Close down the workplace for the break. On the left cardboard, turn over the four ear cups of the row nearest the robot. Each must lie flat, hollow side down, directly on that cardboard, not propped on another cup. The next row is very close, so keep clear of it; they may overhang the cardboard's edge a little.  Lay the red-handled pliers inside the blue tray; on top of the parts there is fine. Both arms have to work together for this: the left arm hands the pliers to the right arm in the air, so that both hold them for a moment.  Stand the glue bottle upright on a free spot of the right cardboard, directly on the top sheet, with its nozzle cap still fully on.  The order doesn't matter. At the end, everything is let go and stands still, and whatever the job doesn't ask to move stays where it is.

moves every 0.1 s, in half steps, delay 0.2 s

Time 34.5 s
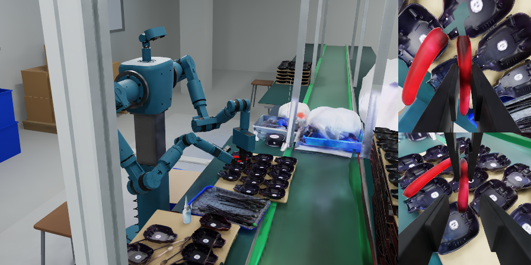C520 R545693686570558542551501414032e446675598 L555694692499600500550500414011e516658741

R506506504498502501467
R501502502498502501467
R500500500500500500480
R500500500500500500491
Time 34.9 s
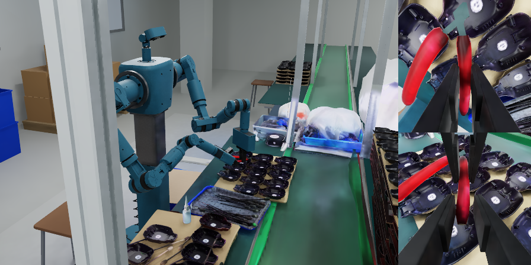C520 R546694687570558541550500414010e447675600 L555694692499600500550500414011e516658741

R500500500500500500491
R500500500500500500491
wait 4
L500500500500500500518
L500500500500500500518
L500500500500500500511
hold
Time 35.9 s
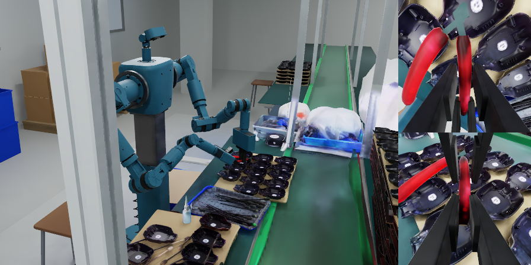C520 R546694687570558541550500414010e447675600 L555694692499600500550500414028e516658741

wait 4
L500494500
L500486500
R496500489500504500491 L499480503504506494500
R489502476500508500491 L499478504507512489500e536492523
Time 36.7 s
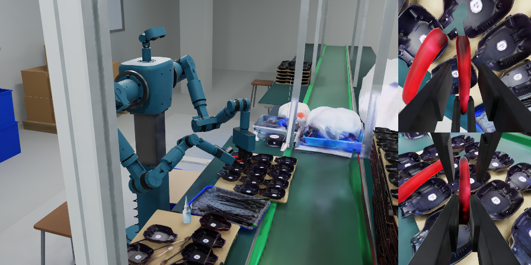C520 R546694687570558541550500414010e446675600 L555693692499600500550500413028e518658742

R479504452503516501491 L498486507508524480509e542500540
R471506430503524501491 L502494518511534473509
R462510410500532500491 L496508518513540466513
R455514397500536500491 L494516519511544460509
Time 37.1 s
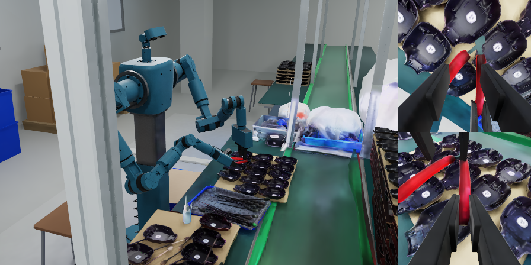C520 R543694677575558533540500408010e439678599 L555689693513599504535499406037e522658747

R445518399501538502491 L492520520507546459513e504538566
R439522401501540504491 L492518520505546460509
R434526411501540504491 L492518520502544459512
R430530410499542504491e401518537 L490520519498546458509e351610564
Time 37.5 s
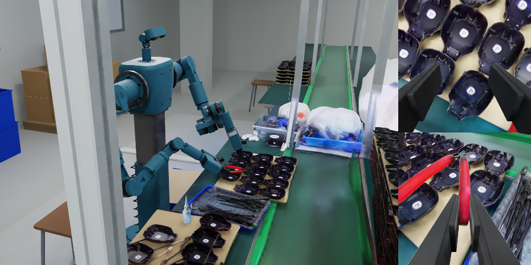C520 R530698652581558506507501400010e419684601 L555692698548587498496500400058e513670761

R427532415500540506491e404514540 L464528519492538460509e305610578
R426534418502540506491 L450528520489532457506
R442532433501532504491 L424536520488526455500
R453536447502526506491 L406536521483522451500e301528651
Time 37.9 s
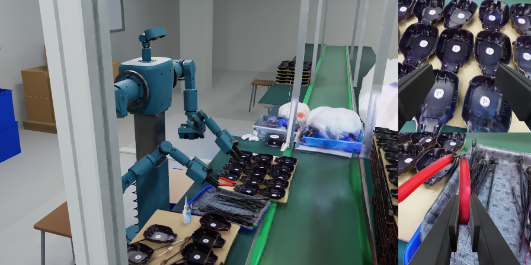C520 R516704634577561483478501403010e403687605 L549695700573564475468499405069e483685781

R471538466502516506491 L397542520484520455500e350502651
R483540481502508506491 L398544517485516459500
R492534488502504506491e485500505 L416544509486514467500
R498530494e489500506 L435546502490514472500e471488555
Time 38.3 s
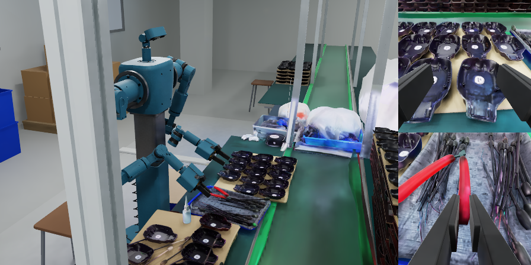C520 R510711628573564475467501405010e396687607 L530700702584535459457498410070e457689803

R499522496501500504491 L457542498496510482500e466490525
R497514497 L470540498497506492500
R499504498500500500514 L484524497498504494500
R500502500500500500513 L492514496499502496500e471496497
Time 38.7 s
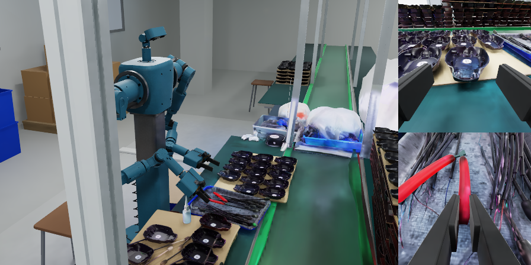C520 R510716627571566476467501406012e394687607 L519709702585520451450499414070e451687813

R500500500500500500507 L496506499e468494499
L499504504
hold
hold
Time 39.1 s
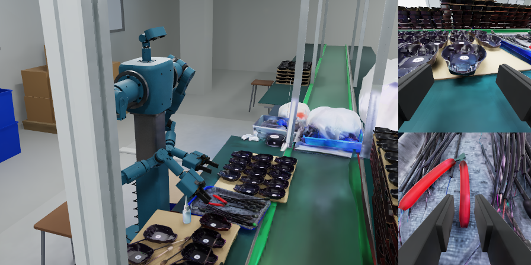C520 R510716627571566476467501406022e394687607 L519710702585518450450499414070e449687813

R498492501 L506504498499502498500
R494484502 L512508498498502494500
R492468501 L521512495497502492500e497500491
R489454498499500496500 L530516489497502491500e497502486
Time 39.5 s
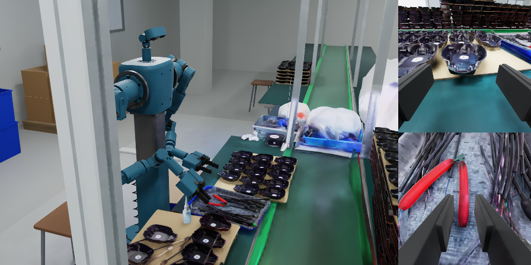C520 R509715626571566475467501406022e394686607 L520711701585516449449499414070e450687813

R490444484496500489500 L531516491497500492500
R493440473495500485500 L526512489498502494500
R494442464494500483500e467496486 L516506492
R495444462493498481500e465494485 L511502494e481498488
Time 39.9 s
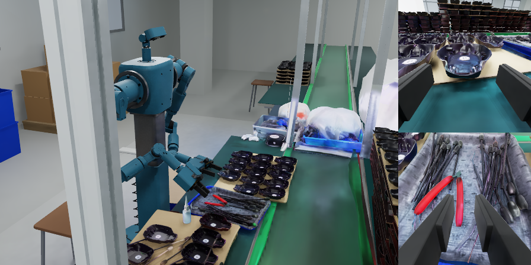C520 R507703623575560474466501406022e391686606 L525714699584511447447500415070e452687811

R496462470493500487500 L505500496499500498460e470498487
R497476480495500493500 L501502502498498501460
R499486492 L501502502500498500460
R499496498 L500500500500500500460
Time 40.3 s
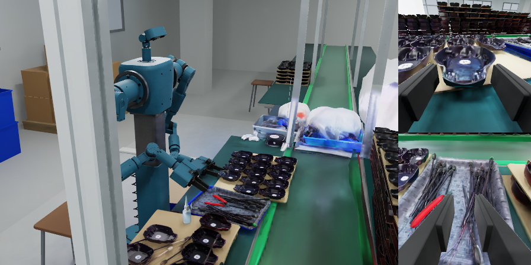C520 R507694617581551472468500405022e387685603 L527714698585509448447500415050e451688809

L500500500500500500460
L498500501500500500460
hold
hold
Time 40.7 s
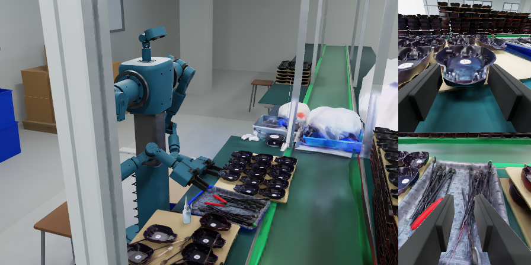C520 R507694617582551472468500405022e386685602 L527714698585509448447501415050e450687809

L498490501505500496490
L495480504513502493490
L491466503528502484490
L486452503542504474490
L486456496562506465490
L487466492576508458490
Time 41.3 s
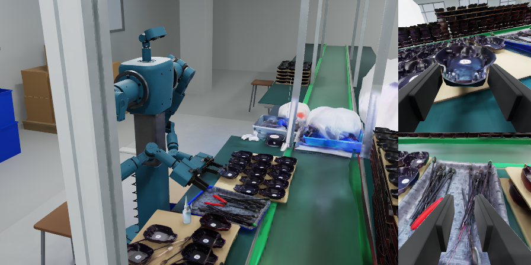C520 R507694617582551472468500405022e386685602 L525707698585509448447526419050e444686809

L487474488583510453490
L488480485588512450490
L490488484588512450490
L493492486588512450490e469490473
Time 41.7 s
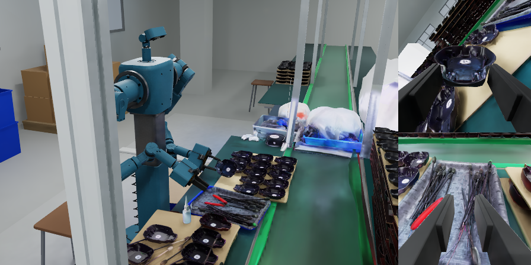C520 R507694617582551472468500405022e386685602 L522701695584512447468590470050e432683805

L493498481588514450490e481494477
L493500481588514450490
L497506484590514449490
L500510489588516450490e484492478
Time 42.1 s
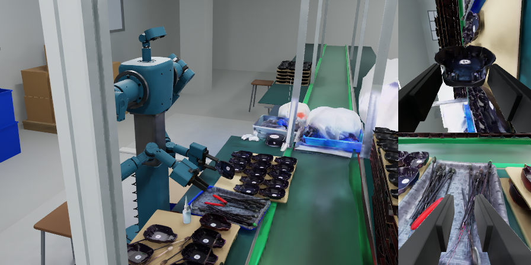C520 R507694617582551472468500405022e386685602 L521701691584515448508592539050e425680799

L506514494588516450490e500500487
L506516494588518448490
L507518495581516452490
L509520497574514459490
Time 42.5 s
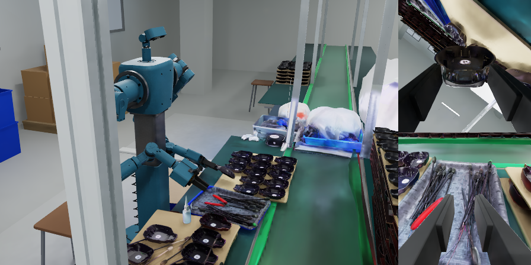C520 R507694617582551472468500405022e386685602 L521703689583517447541545580050e421679794

L509522497548510474490e508504493
L509524497526506489490e528514507
L504516492511504496490
L503512497
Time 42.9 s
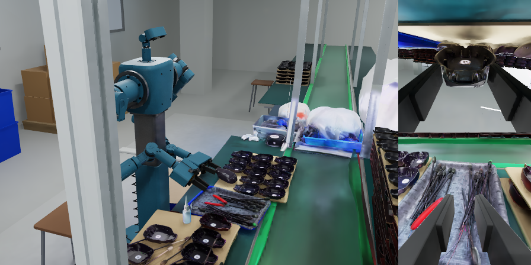C520 R507694617582551472468500405022e386685602 L523709690583521448553500585050e421678791

L502506499
hold
L500500500500500500522e519510512
L500500500500500500522e522512515
